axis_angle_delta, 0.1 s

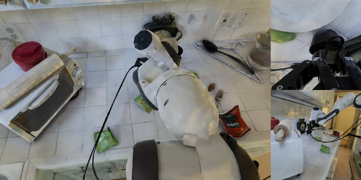R 726 -271 105, 37 -51 -78, 81 58 1, 24. Camera 171 33 763, 52 -13 -84, -24 -97 0

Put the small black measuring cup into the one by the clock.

position: 1.2 -0.3 -0.2; rotation: 0.50 0.86 0.00 1.4; gripper: 0.0
